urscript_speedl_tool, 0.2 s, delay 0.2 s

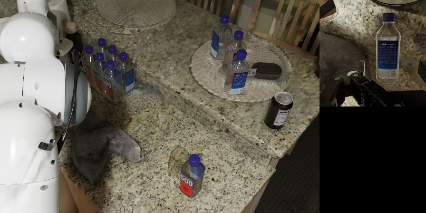R -351 821 800, 2 99 -15, -47 14 87, 82. Camera 985, 0 74 67, 100 0 0

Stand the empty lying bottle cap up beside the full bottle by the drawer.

speedl(in_tool([0.000, 0.000, 0.000, 0.00, 0.00, 0.00]), a=5)
rq_move(18)
